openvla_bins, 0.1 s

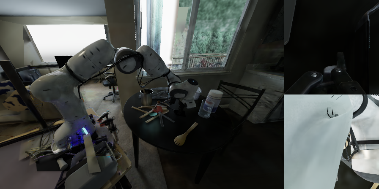R 336 153 829, 4 68 73, 52 -64 57, 42. Camera 592, -3 -89 -45

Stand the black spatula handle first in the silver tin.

128 128 128 128 128 128 7
